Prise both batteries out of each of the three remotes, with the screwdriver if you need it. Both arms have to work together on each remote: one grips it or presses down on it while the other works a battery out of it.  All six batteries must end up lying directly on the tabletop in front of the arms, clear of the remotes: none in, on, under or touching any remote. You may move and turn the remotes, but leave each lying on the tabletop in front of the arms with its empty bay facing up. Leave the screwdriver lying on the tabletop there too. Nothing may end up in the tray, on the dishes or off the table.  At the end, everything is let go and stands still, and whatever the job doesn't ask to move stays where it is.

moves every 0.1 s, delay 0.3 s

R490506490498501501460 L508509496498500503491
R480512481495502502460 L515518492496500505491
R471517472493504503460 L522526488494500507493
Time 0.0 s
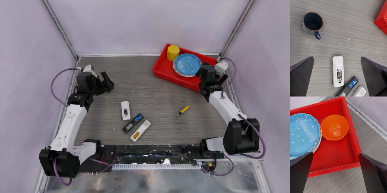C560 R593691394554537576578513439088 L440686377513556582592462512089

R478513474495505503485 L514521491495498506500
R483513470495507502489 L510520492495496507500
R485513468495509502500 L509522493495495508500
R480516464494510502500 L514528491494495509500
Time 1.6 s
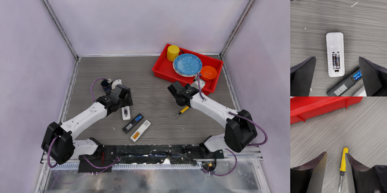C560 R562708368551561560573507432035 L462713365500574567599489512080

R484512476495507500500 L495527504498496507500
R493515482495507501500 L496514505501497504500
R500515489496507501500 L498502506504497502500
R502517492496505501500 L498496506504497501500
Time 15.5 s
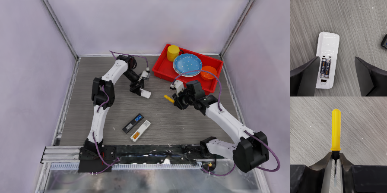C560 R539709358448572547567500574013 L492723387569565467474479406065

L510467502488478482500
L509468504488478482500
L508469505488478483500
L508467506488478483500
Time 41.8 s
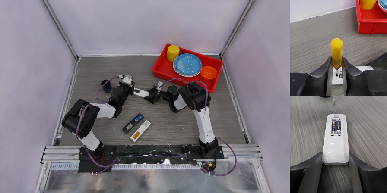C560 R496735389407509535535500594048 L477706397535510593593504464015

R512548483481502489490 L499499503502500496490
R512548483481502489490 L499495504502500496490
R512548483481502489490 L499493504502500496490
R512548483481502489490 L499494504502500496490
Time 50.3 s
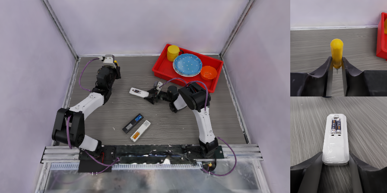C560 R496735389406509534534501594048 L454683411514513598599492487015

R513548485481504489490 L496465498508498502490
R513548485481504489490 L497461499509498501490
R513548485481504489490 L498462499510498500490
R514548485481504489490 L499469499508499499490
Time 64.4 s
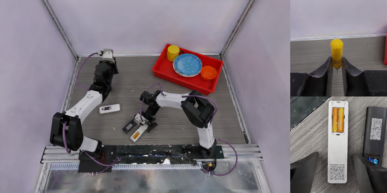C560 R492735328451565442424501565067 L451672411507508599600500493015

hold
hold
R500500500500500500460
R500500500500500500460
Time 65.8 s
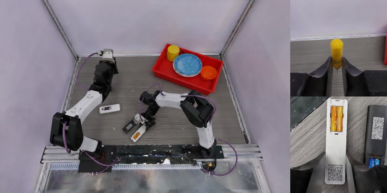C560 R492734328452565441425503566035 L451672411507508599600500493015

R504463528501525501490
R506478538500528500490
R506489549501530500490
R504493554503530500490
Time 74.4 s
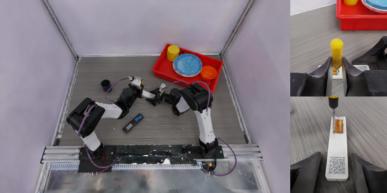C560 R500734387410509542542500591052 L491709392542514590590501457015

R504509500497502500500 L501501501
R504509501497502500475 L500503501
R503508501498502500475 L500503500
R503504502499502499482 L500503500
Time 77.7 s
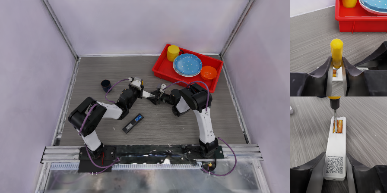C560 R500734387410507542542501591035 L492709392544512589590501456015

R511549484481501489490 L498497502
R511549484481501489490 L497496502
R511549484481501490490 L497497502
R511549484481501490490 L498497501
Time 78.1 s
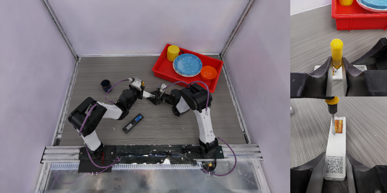C560 R500734387410507542542501591035 L493710391546512588588500453015

R511549483481501489490 L498497501
R511549484481501489490 L499497500
R511549484481501490490 L499497500
R511549484481501490490 L500497500
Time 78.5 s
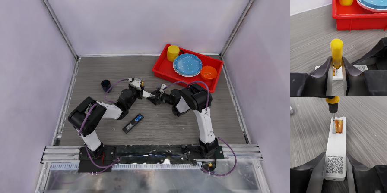C560 R500734387410507542542501591035 L492710391547512588588500453015

R511549484481501490490 L500497500
R511549484481501489490 L500497501
R511549484481501489490 L501497501
R511549484481501489490 L501497501
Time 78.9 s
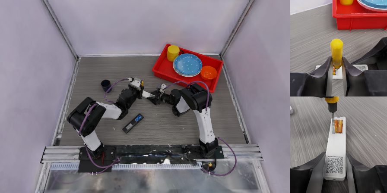C560 R500734387410507542542501591035 L492710391547513588588500453015

R511549484481501490490 L501497501
R511549484481501490490 L500498501
R511549483481501489490 L500497501
R511549484481501489490 L501497501
R511549484481501490490 L501498501
R511549484481501490490 L500498501
R511549484481501489490 L501498501
R511549484481501490490 L501498501
R511549484481501490490 L501498501
R511549484481501490490 L501498501
R511549484481501489490 L498498502
R511549484481501489490 L495498503
R511549484481501489490 L493498504
R511549484481501490490 L494499503
R511549484481501489490 L498499501
R511549483481501489490
R511549484481501489490 L501499499
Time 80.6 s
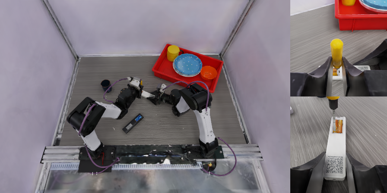C560 R500734387410507542542501591035 L490710392545513588589500454015

R511549484481501490490
R511549484481501490490
R511549484481501489490
R511549484481501489490
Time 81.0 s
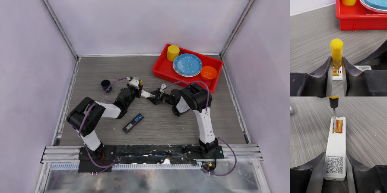C560 R500734387410507542542501591035 L490709393545513588589500454015

R511549484481501490490 L496502501
R511549484481501489490 L492505503
R511549484481501489490 L493507503
R511549484481501490490 L495510500
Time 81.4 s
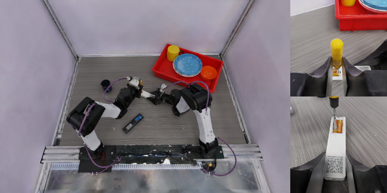C560 R501734387410507542542501591035 L490709393547512588588500453015

R511549483481501489490 L498520496496501503490
R511549483481501489490 L498530493493501505490
R511549484481501490490 L495539493490500507490
R511548484481501490490 L492546492488499509490
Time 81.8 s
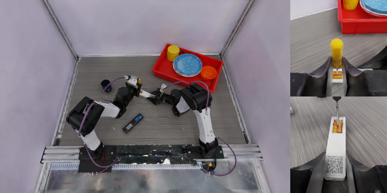C560 R501734387410507542542501591035 L488707394546510588589499454015

R511548484481501490490 L491545493488498510490
R511549484481501490490 L489543494489497510490
R511548484481501490490 L488539495490497510490
R511548484481501490490 L488539495490497510490
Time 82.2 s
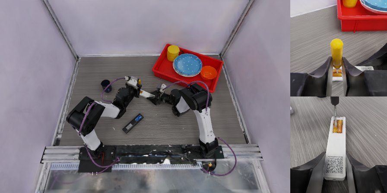C560 R501734387410507542542501591035 L488710394546511588588499453015

R511549484481501489490 L487539496491497510490
R511548484481501490490 L486539496491496510490
R511548484481501490490 L485539497491496511490
R511549484481501490490 L485539497491495511490
R511548484481501490490 L484539497491495511490
R511548484481501490490 L484539497490495511490
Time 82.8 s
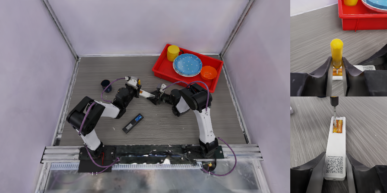C560 R501734387410507542542501591035 L487710394546512588589500454015

R511549484481501489490 L483539497490494511490
R511548484481501490490 L483539497490494511490
R511548484481501490490 L482540497490494511490
R511549484481501490490 L481541497490494511490
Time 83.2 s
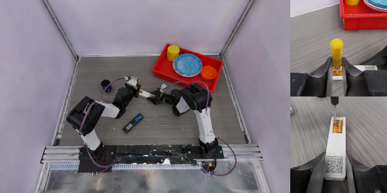C560 R501734387410507542542501591035 L486710394545512588589501454015

R510548484481501490490 L483546495488495511490
R511548484481501490490 L485551492487496511490
R511549484481501489490 L488554490486498511490
R511549484481501489490 L488555489486498511490
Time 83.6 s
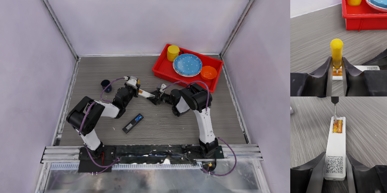C560 R501734387410507542542501591035 L485710395544512589590502456015

R511548484481501490490 L491556488485499510490
R511549484481501490490 L493557486484500510490
R511549484481501489490 L495558484483501510490
R511548484481501489490 L497559482482502509490
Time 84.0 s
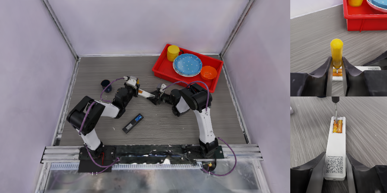C560 R501734387410507542542501591035 L485710395543511590590503456015

R511549484481501489490 L497560482481502509490
R511549484481501489490 L497560482481502510490
R511548484481501490490 L497560482481502510490
R511549484481501489490 L497560482481502510490
R511549484481501489490 L497560482481502510490
R511549484481501489490 L497560482481502510490
R511549484481501489490 L496559482481502510490
R511549484481501489490 L495556483482501510490
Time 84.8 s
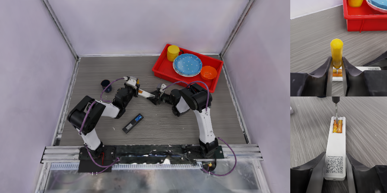C560 R501734387410507542542501591035 L485710395543510590590502456015

R511549484481501489490 L494556483481501510490
R511549484481501489490 L494556483481501510490
R511549483481501489490 L493556484481501510490
R511549483481501489490 L494556483481501510490
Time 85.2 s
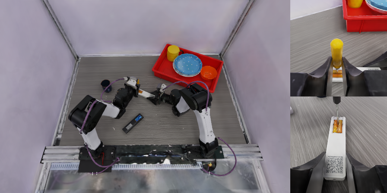C560 R501734387410507542542501591035 L485710396544509590590502456015

R511549484481501489490 L496542487486501508490
R511548484481501490490 L498528491490501505490
R511549484481501490490 L498514496495500503490
R511549484481501489490 L500503499499500501490
R510548484481501489490 L501491499
R511549484481501489490 L501479499
R511549484481501489490 L505481497498501500490
R511549484481501489490 L508484496498502500490
R511549484481501489490 L511486498500502498490
R511549484481501489490 L511487499500502497490
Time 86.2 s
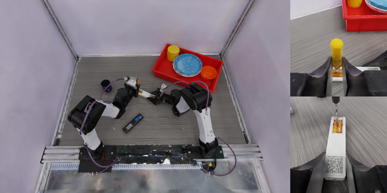C560 R501734387410507542542501591035 L485710395544509589590502456015

R511549484481501489490 L511490499501502497490
R511549484481501489490 L509492499501502497490
R511549484481502489490 L508495500501501497490
R511549484481502489490 L507494501501501497490
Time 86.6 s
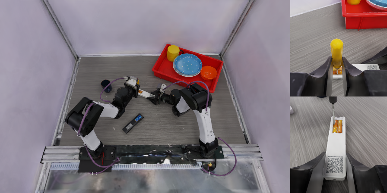C560 R500734387409507542542501591035 L485710394544513589589502455015

R511549484481502489490 L507494501
R511548485481502489490 L506494501
R511548485481502489490 L506494501
R511548485481502489490 L506494501
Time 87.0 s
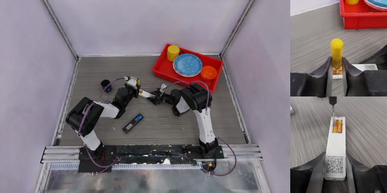C560 R500734387409507542542501591035 L486710394545513588589501454015

R511548485481502489490 L506494501
R511548485481501489490 L505494501
R511548485481501490490 L503494502
R511548485481502489490 L502494503
R511549484481502489490 L501494503
R511549484481502489490 L501494503
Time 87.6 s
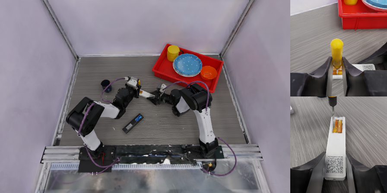C560 R500734387409507542542501591035 L487710393546513588589500454015

R511548485481501489490 L500495503
R511548485481501489490 L500495502
R511548485481502489490 L500496502
R511549484481502489490 L499497501
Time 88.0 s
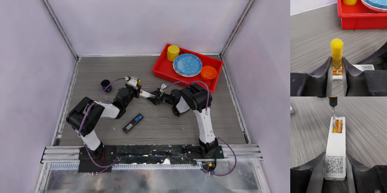C560 R500734387409507542542501591035 L487710393546512588588499453015

R511549484481501489490 L499498501
R511548485481502489490
R511548485481502489490
R511549484481501489490
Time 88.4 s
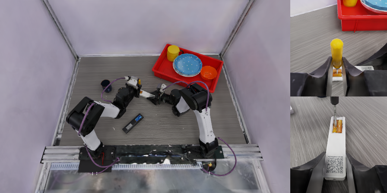C560 R500734387409507542542501591035 L488709394546512588588499453015

R511548485481501489490
R511548485481502489490
R511549484481501489490
R511549484481501489490 L502499498
R511549484481502489490 L505499497
R511549484481502489490 L507500495500499500490
R511549484481502489490 L508500494
R511548485481501489490 L507500495500497501490
R511548485481502490490 L504500497500497501490
R511548485481502489490 L500500499500497500490
R511549484481502489490 L498501501
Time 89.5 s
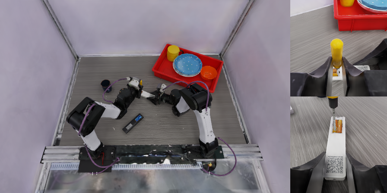C560 R500734387409507542542501591035 L490709392547512587588500452015

R511548485482501489490 L497502501
R511548485481502489490 L497502501
R511548485481501489490 L498502501
R511549485481501489490 L498501501
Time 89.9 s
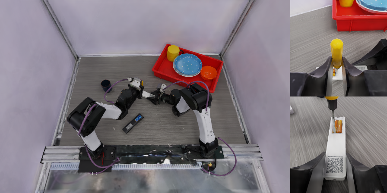C560 R500734387409507542542501591035 L492709391547511588588500453015

R511549485481502489490 L499502500
R511549484481501489490
R511549484481501489490
R511549484481502489490
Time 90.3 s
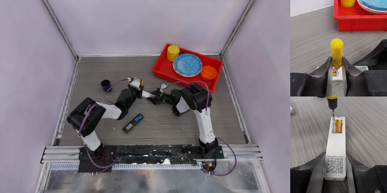C560 R500734387409507542542501591035 L491709391545511588589500454015

R511549484481502489490
R511549484481501489490
R511548485481501489490
R511548485481502489490
R511549484481502489490 L498500501
R511549484481502489490 L495500502
R511549485481501489490 L492500503
R511548485481501489490 L494500502
R511548485481501489490 L494500502
R511550484481502489490 L495500501
R511549484481501489490 L496500501
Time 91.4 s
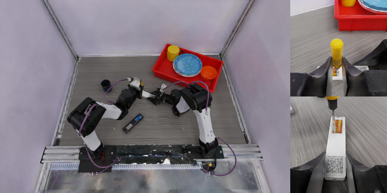C560 R500734387409507542542501591035 L491709392545512589589500455015

R511549484481501489490 L497500500
R511549484481501489490 L498500499
R511549484481502489490
R511549484481501489490
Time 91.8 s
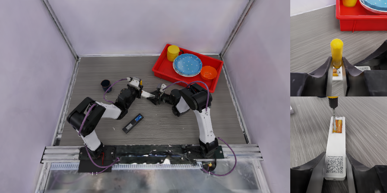C560 R500734387409507542542501591035 L490709392545512589589500455015

R511549484481501489490
R511549484481501489490
R511549484481501489490 L499498500
R511549484481501489490 L499497500
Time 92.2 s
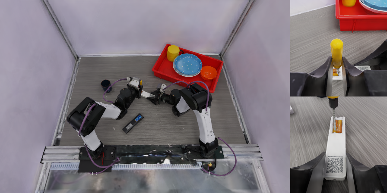C560 R500734387409507542542501591035 L490710392545512588589500454015

R511549484481502489490 L499497501
R511549484481501489490 L499497501
R511549484481501489490 L500497501
R511548485481501489490 L500497500
R511549484481502489490 L500497500
R511549484481501489490 L500497500
R511549484481501489490 L500498500
R511549484481501489490
R511549484481501489490
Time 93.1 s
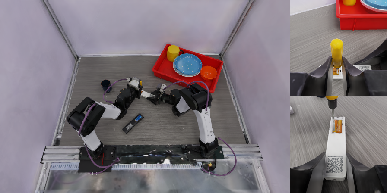C560 R500734387409507542542501591035 L489710392545512588589500454015

R511549484481501489490
R511549484481501489490 L496503502
R511549484481502489490 L492506504
R511549484481501489490 L493507504
R511549484481501489490 L496509502
R511549485481501489490 L500517498497501503490
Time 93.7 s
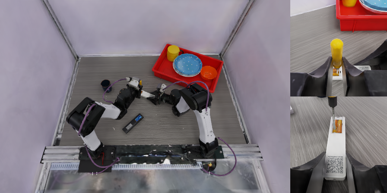C560 R500734387409507542542501591035 L489709392545511588589499454015

R511549484481501489490 L500527496494502505490
R511549484481502489490 L497536494491501507490
R511549484481501489490 L495542494488500509490
R511549484481501489490 L493540495489499510490
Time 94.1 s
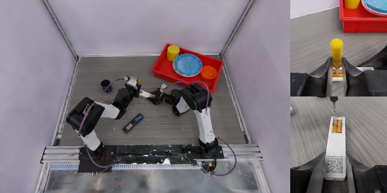C560 R500734387409507542542501591035 L487708393544510589590499456015

R511549484481501489490 L491540496489499510490
R511549484481501489490 L490539496489498510490
R511549484481501489490 L489540496489498511490
R511549484481501489490 L489539497490497511490
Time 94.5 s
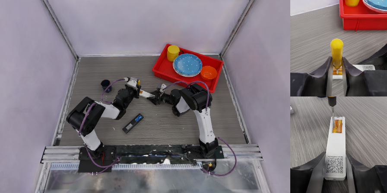C560 R500734387409507542542501591035 L487710393544511589590499455015

R511549484481501489490 L488539497490497511490
R511549484481501489490 L486540498490497511490
R511549484481501489490 L485540498490496512490
R511550484481501489490 L484540499490495512490
R511549484481501489490 L485540498490495512490
R511549484481501489490 L484540498489495512490
R511549484481501489490 L483540499489495512490
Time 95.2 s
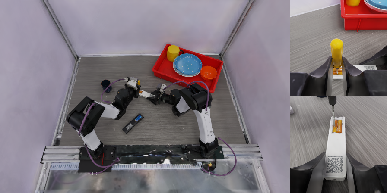C560 R500734387409507542542501591035 L486710393544511589590501456015

R511550484481502489490 L483541499489494512490
R511549484481501489490 L481541499489494512490
R511549484481501489490 L484547496488495512490
R511549484481501489490 L486551494486497512490
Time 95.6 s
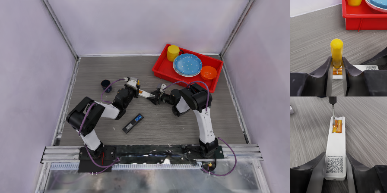C560 R500734387409507542542501591035 L485710394543511590590502457015

R511549484481502489490 L487554492485498511490
R511549484481501489490 L487555491485498511490
R511549484481501489490 L490556490484500511490
R511549484481501489490 L493557488483501511490
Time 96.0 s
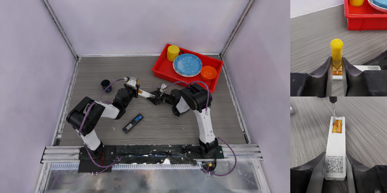C560 R500734387409507542542501591035 L484710394541511590591502458015

R511549484481501489490 L495558486482502510490
R511549484481501489490 L497559485481503510490
R511549484481501489490 L498560484481503510490
R511549484481501489490 L498560484481503510490
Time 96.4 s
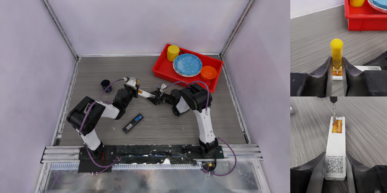C560 R500734387409507542542501591035 L484710394541510591591502458015

R511549484481501489490 L497560485481503510490
R511549484481501489490 L497560485481503510490
R511550484481501489490 L497560484481503510490
R511549484481501489490 L497560484481503510490
R511549484481501489490 L497560484481503510490
R511549484481501489490 L497559484481502510490
R511549484481501489490 L496558484481502510490
R511549484481501489490 L496559484481502510490
R511549484481501489490 L499548486482505507490
R511549484481501489490 L502537487484508503490
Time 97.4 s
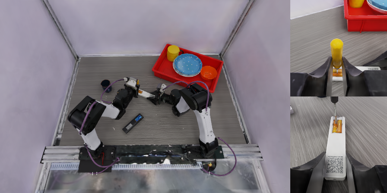C560 R500734387409507542542501591035 L485710395542509590591502458015

R511549484481501489490 L506534486484509502490
R511549484481501489490 L510531484485509501490
R511550484481501489490 L513532482485509501490
R511550484481501489490 L514532481485509501490
R511549484481501489490 L509538483485506503490
